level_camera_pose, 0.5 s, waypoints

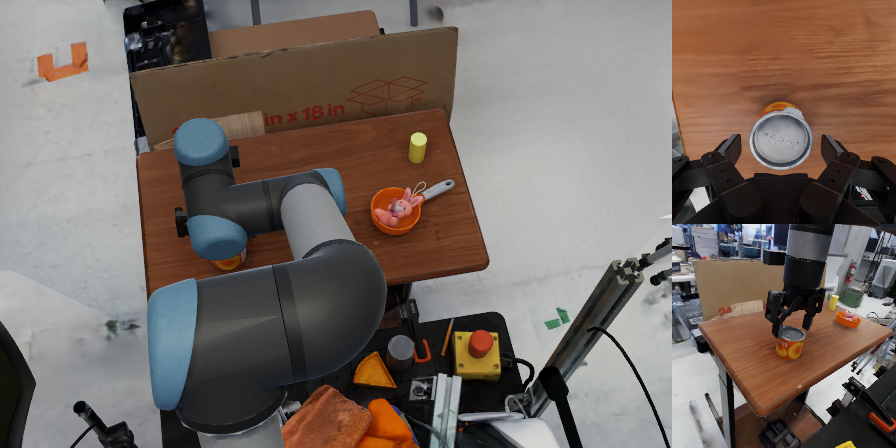R -190 1297 687, 1 100 0, 99 -1 13, 80. Camera 1364, 0 88 48, 100 0 0
R452824422501600500599499513080

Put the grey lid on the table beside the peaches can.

R452824422501600500599499513058
